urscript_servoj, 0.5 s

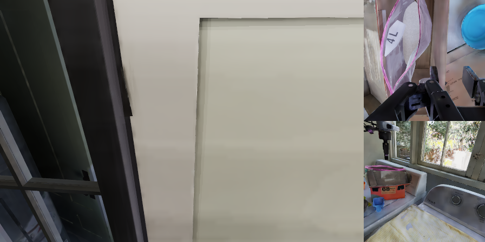R joints 6 6 17 -102 -3 109 47, 551 226 288, 0 0 -100, 40 92 0, 36. Camera -187 -1413 1011, -18 86 -48, 98 21 0
servoj([0.1091, 0.1120, 0.2955, -1.7874, -0.0525, 1.8994, 0.8118])
rq_move(151)

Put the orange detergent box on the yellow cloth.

servoj([0.1092, 0.1636, 0.2937, -1.8675, -0.0707, 2.0274, 0.8316])
